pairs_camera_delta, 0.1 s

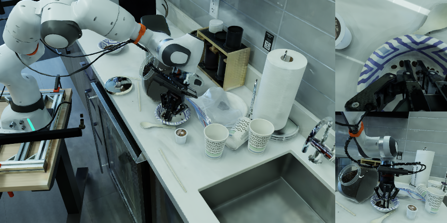R 3 24 1346, -29 88 37, -73 -46 50, 15. Camera 921, 0 -76 -65

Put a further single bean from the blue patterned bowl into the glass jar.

position x=+1 y=+6 z=+6 rotation rx=+0.0 ry=+0.6 rz=-0.4 grip=-1
